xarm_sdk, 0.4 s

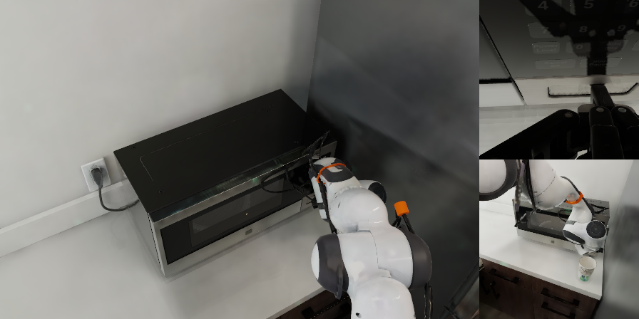R 744 -301 68, 66 8 -75, 12 -99 0, 0. Camera -77 287 1253, 66 -25 -71, -35 -94 0
arm.set_servo_cartesian([744.2, -301.1, 67.8, -180.0, -41.3, 6.9])
arm.set_gripper_position(1)

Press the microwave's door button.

arm.set_servo_cartesian([783.0, -291.3, 72.7, -179.5, -43.7, 7.3])
arm.set_gripper_position(0)
